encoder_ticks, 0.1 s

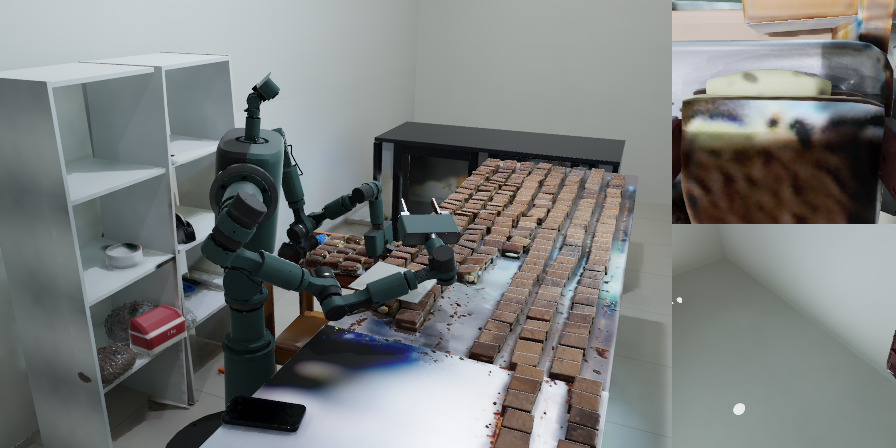R joints 150 -114 99 53 89 -82 -71, 548 0 244, -11 92 38, -99 -14 5, 81. L joints -109 -89 129 -113 -8 117 -14, 486 284 -77, 10 -5 -99, -47 -88 0, 67. Base. Camera 233 -1674 800, 5 94 -34, 100 -5 0
3758,749,3170,2653,3063,1113,1237,81,807,1031,3511,758,1954,3376,1886,67,0,0,2048

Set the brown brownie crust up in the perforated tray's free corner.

3758,749,3170,2653,3063,1113,1237,80,809,1032,3511,760,1955,3370,1887,63,0,0,2048
